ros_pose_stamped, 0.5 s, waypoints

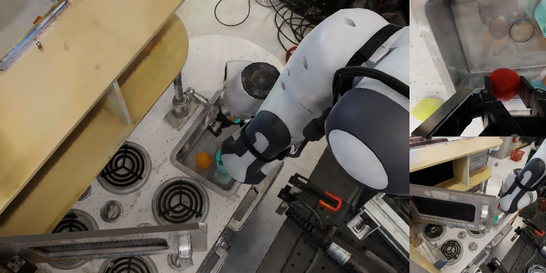R 587 -212 35, 23 -15 -96, 17 98 -11, 37. Camera 363 206 970, 23 -34 -91, -82 -57 0
pose: {position: {x: 0.5866, y: -0.2118, z: 0.0345}, orientation: {x: 0.078, y: 0.987, z: -0.064, w: 0.124}}
gripper: {position: 0.0368}

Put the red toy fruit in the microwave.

pose: {position: {x: 0.5630, y: -0.2153, z: 0.0425}, orientation: {x: 0.054, y: 0.993, z: -0.064, w: 0.078}}
gripper: {position: 0.0003}
